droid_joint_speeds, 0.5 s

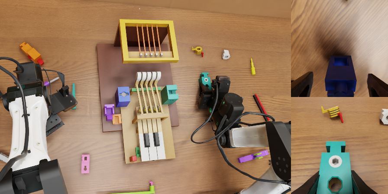R joints 3 116 31 53 2 1, 425 -240 20, 86 1 -51, 1 -100 0, 35. L joints 13 102 65 -53 0 66, 299 317 52, 0 0 -100, -81 -58 0, 68. Camera 140 206 860, 27 -23 -93, -6 -97 23

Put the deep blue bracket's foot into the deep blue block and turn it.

[0.00, 0.00, 0.00, 0.00, 0.00, 0.00, 1.00, 0.00, -0.01, -0.01, 0.01, 0.00, 0.00, 0.98]
